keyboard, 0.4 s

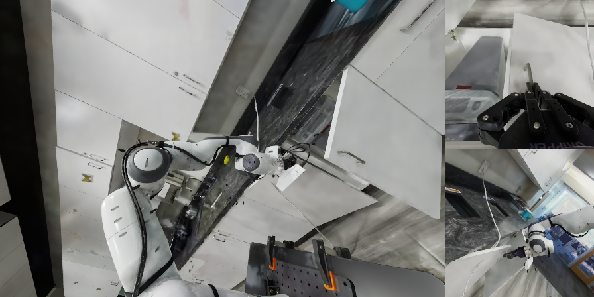R -197 520 616, 2 88 48, -100 -1 6, 9. Camera 406, -39 21 90, 47 89 0

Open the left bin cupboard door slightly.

> a16 r1 s34 k1 e2 x5
